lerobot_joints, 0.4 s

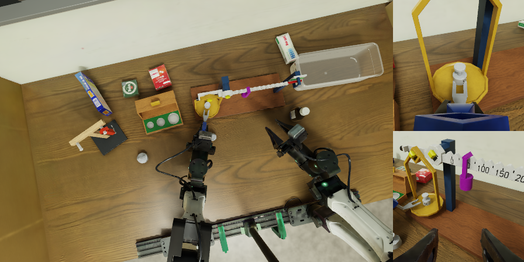R joints 14 70 22 36 -13 -5, 352 -126 194, 87 44 -23, 45 -89 0, 37. L joints -21 105 28 62 1 -1, 407 94 109, 90 -36 -26, -37 -93 0, 14. Camera 330 135 935, 9 -1 -100, -22 -97 -1
{"right_j1.pos": 14.3, "right_j2.pos": 70.4, "right_j3.pos": 21.5, "right_j4.pos": 36.2, "right_j5.pos": -12.6, "right_j6.pos": -4.9, "right_grip.pos": 39, "left_j1.pos": -21.2, "left_j2.pos": 105.3, "left_j3.pos": 28.0, "left_j4.pos": 62.5, "left_j5.pos": 0.9, "left_j6.pos": -0.7, "left_grip.pos": 15}

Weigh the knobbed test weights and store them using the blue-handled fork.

{"right_j1.pos": 14.3, "right_j2.pos": 70.4, "right_j3.pos": 21.5, "right_j4.pos": 36.2, "right_j5.pos": -12.6, "right_j6.pos": -4.9, "right_grip.pos": 39, "left_j1.pos": -21.4, "left_j2.pos": 106.9, "left_j3.pos": 30.6, "left_j4.pos": 61.7, "left_j5.pos": 0.6, "left_j6.pos": -0.5, "left_grip.pos": 0}
